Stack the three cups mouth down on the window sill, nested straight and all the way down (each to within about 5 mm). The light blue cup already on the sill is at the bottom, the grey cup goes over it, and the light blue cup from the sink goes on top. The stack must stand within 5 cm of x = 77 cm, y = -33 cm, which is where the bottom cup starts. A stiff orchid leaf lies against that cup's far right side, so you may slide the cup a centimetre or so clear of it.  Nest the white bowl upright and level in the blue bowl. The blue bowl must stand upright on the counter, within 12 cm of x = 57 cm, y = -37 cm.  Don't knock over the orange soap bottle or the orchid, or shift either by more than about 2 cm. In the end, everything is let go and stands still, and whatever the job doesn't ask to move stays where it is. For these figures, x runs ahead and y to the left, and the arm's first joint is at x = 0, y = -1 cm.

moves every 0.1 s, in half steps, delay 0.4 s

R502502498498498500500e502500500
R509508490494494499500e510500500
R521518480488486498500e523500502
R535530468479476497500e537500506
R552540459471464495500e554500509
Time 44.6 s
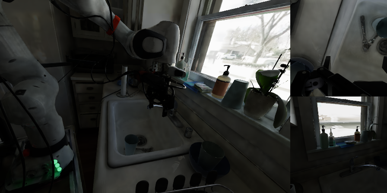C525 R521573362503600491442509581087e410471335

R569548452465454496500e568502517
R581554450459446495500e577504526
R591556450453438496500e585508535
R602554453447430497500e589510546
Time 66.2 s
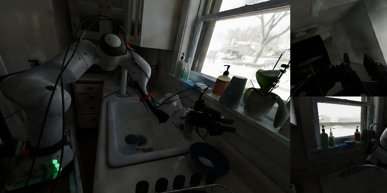C525 R587562335546464419453413512031e457520400

R492540465559510466500
R493542469559510466500
R493542473559512466500
R494542475559512466500
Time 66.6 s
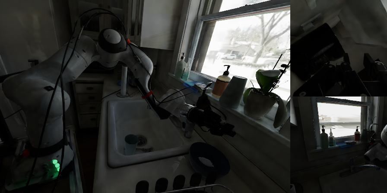C525 R585565331538479410441420494031e458515396

R494540479559514466500
R495538481559514466500
R497536482557516466500
R497536484557516464500
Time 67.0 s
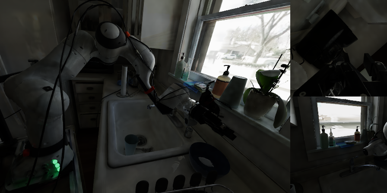C525 R584567328532497405429433478031e459509392

R497536484557518464500
R500536486557518464500
R500536488557520466500
R500534490557520466500
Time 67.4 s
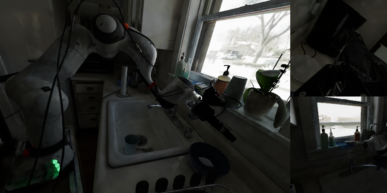C525 R583569326528517405419450468031e458503386

R500534490557522466500
R502534489555524467500
R500534490555526467500
R502534489555528467500
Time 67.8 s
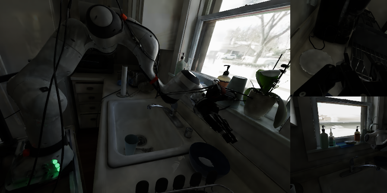C525 R583570325524536410411471464031e458498380

R504534489553528467500
R506534489554530469500
R508534488554530469500
R510536486552534469500
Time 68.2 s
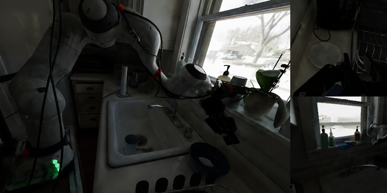C525 R584571323522554419405492469031e457493374

R512536484552534469500
R515540481550538471500
R517542481548538472500
R521546478548540474500
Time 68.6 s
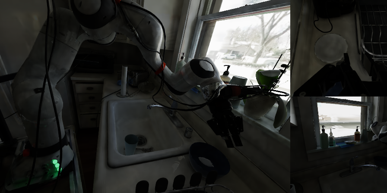C525 R585573322521569431402511481031e457490368

R526550475546542474500
R530558471545544476500
R531566468545546478500
R535580464544548483500
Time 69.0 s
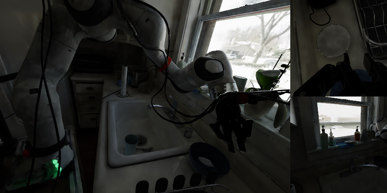C525 R586576319520581445403524500031e459489362

R538592459542550485500
R541606457538550488500
R541612457533546490500
R539606463527540491500
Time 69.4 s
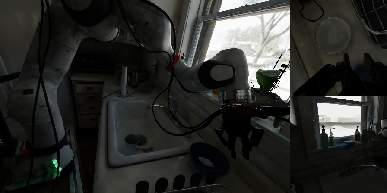C525 R588580316519590462407530523031e462490357

R535598468521534494500
R530586475517530495500
R527578477515526495500
R523570478513524496500
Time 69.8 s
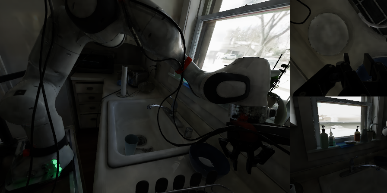C525 R590590311517595476415527545031e467493353

R521564478512522496500
R519562479510520496500
R519560479508520497500
R517560479508520497500
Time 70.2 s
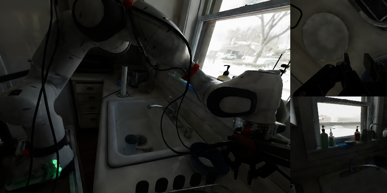C525 R592597310516597482419523554031e472497350

R517560479508520499500
R517556481508518499500
R515552481506516499500
R513548484504514499500
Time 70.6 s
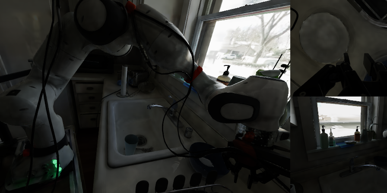C525 R593600309516598485421522557031e473499349

R510544484504514499500
R510544486504512499500
R508542487504514499500
R508540485502510500500
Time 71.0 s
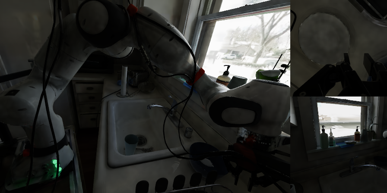C525 R594602308516598486422521559031e474500348

R508530487500508500500
R507516493
R506502499
R503494504
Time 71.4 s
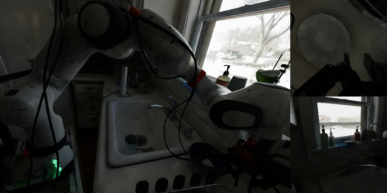C525 R594605307515598487425520563031e476502348

R499490504
R496492503
R494496501
R492498501
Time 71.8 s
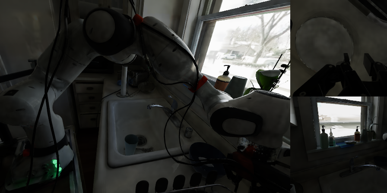C525 R595608306515598487426520565031e478504348

R492498501
R492498501
R492498501
R492498501
R492498501
R492498501
R492498501
R494498503
R496500503
hold
